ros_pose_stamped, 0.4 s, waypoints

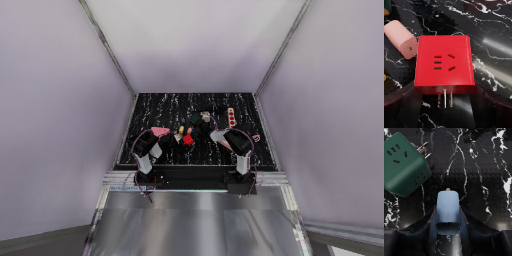R 402 -73 37, 87 1 -49, 2 -100 1, 27. L 257 69 30, 49 -83 -26, -86 -51 1, 60. Camera -168 -2 964, 50 2 -86, 1 -100 -2
right_pose: {position: {x: 0.4016, y: -0.0726, z: 0.0366}, orientation: {x: 0.863, y: 0.009, z: 0.506, w: 0.001}}
right_gripper: {position: 0.0271}
left_pose: {position: {x: 0.2571, y: 0.0695, z: 0.0305}, orientation: {x: 0.690, y: -0.393, z: 0.526, w: 0.304}}
left_gripper: {position: 0.0595}

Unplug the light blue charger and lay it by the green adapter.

right_pose: {position: {x: 0.4017, y: -0.0729, z: 0.0367}, orientation: {x: 0.863, y: 0.009, z: 0.506, w: 0.001}}
right_gripper: {position: 0.0547}
left_pose: {position: {x: 0.2563, y: 0.0698, z: 0.0289}, orientation: {x: 0.692, y: -0.391, z: 0.525, w: 0.304}}
left_gripper: {position: 0.0878}
